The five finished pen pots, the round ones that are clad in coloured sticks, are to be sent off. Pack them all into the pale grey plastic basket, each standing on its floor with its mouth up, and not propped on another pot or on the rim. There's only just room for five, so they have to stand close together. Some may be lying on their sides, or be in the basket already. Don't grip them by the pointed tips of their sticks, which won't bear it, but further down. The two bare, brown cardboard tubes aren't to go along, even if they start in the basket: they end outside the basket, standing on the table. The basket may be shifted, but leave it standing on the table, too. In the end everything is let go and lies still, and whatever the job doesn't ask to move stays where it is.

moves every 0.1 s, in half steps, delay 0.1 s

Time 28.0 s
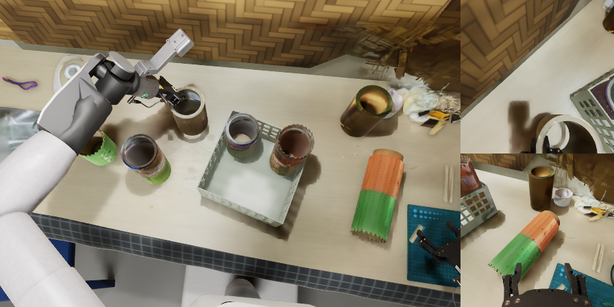C574 R623702262479557579597500526071e581678153 L466707354537588530563499423012e406632264

L500578496
L500554496
L499532497
L502518501
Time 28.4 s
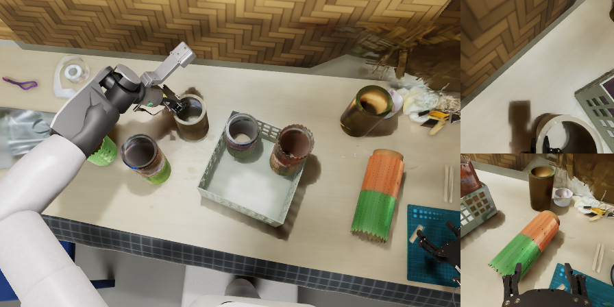C574 R623702262479557579597500526071e581678153 L466718354537588529563499423012e408635265

L500516500
L501512498
L500506500502500501519
L502504501502500501519
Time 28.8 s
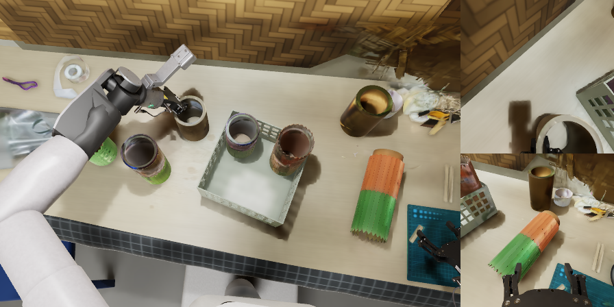C574 R623702262479557579597500526071e581678153 L466720354537588529564499423014e408636266

L503502499500502500516
hold
hold
hold
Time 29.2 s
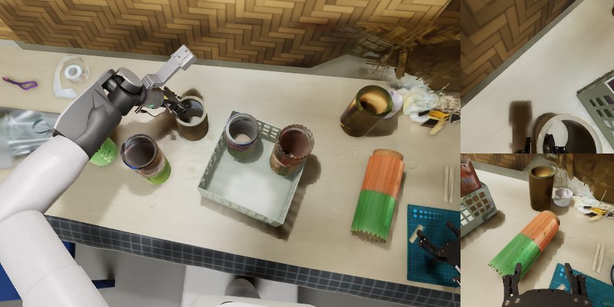C574 R623702262479557579597500526071e581678153 L466720354537588529563499423029e408636266

hold
L503484499
L500470500
L500440500
L497420501
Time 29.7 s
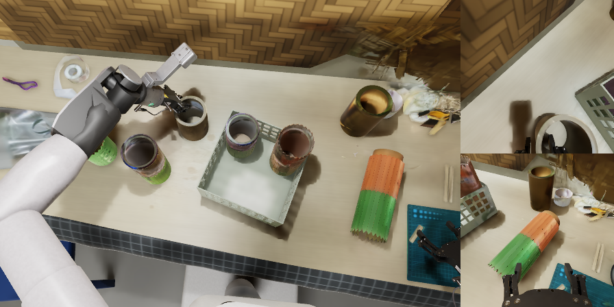C574 R623702262479557579597500526071e581678153 L466715354536589529563499422029e407634265

L501442503
L499478502
L497500496
hold
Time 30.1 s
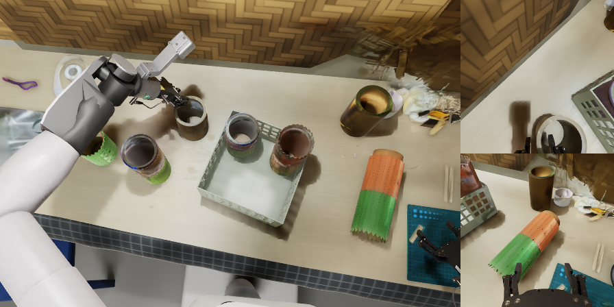C574 R623702262479557579597500526071e581678153 L467708354537588529563499422029e405631264

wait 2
L496496498e497496496
L484480496504506497500e486488488
L468462493508514493500e471478472
L447446485510520489500e458468459
L437440466510524489500e451464446
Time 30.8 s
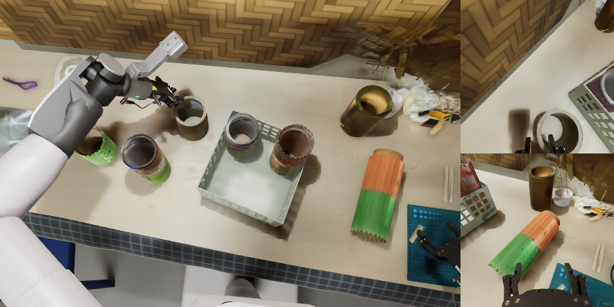C574 R623702262479557579597500526071e581678153 L462701351544585528555499416029e401628259

L429442446509528491500e450466435
L426448425506534492500e451472428
L426458411504534493500e456480427
L431470405501532494500e463488427
